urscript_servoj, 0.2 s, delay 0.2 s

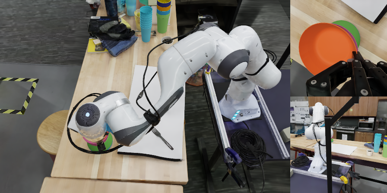R joints 29 37 -6 -79 -14 113 9, 677 236 133, 7 -27 -96, -34 90 -28, 3. Camera 515 693 1012, -4 -60 -80, -100 7 0
servoj([0.5017, 0.6453, -0.1055, -1.3722, -0.2415, 1.9683, 0.1578])
rq_move(248)

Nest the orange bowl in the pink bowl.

servoj([0.4975, 0.6452, -0.1070, -1.4027, -0.2401, 2.0269, 0.1708])
rq_move(255)
